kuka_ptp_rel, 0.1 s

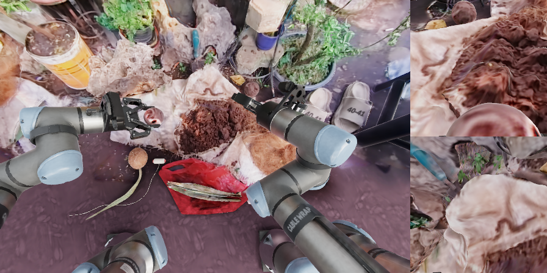R joints -62 -90 -137 8 94 53, 530 -148 227, 66 43 -62, -12 -74 -66, 82. L joints -64 -89 -128 -60 38 103, 495 156 183, 27 -75 -60, -95 -30 -5, 68. Camera 273 -17 735, 25 -1 -97, -2 -100 0

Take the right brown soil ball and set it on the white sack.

R: PTP_REL {A1 0.52, A2 -2.57, A3 0.96, A4 -0.26, A5 -4.19, A6 -0.42}
R: GRIP(81.1)
L: PTP_REL {A1 0.41, A2 -0.11, A3 -2.86, A4 8.45, A5 3.10, A6 -9.57}
L: GRIP(27.5)
